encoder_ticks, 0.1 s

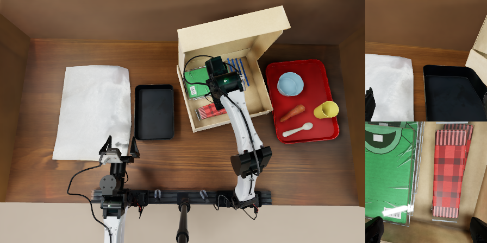R joints 17 123 124 -82 10 86, 432 -145 186, 18 -11 -98, -92 -36 -13, 77. L joints 2 1 1 -5 2 -6, 243 242 184, 100 -4 -8, -3 -99 12, 95. Camera 154 0 1056, 18 0 -98, 1 -100 0
2240,3452,3463,1110,2165,3023,77,2071,2056,2056,1992,2075,1984,95

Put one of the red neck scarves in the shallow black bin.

2247,3463,3439,1088,2178,3034,78,2071,2056,2056,1992,2075,1984,95
